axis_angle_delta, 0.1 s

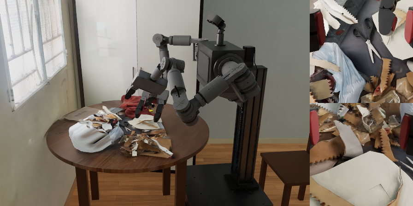R 422 -107 95, 35 87 -34, 94 -33 13, 106. L 481 -66 233, 28 -70 -66, -91 3 -42, 106. Camera 561 1777 880, -10 -93 -34, -99 10 0

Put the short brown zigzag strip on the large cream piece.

right position: 0.0 0.0 0.0
left position: -0.1 -0.1 0.0; rotation: -0.36 0.32 -0.88 0.2
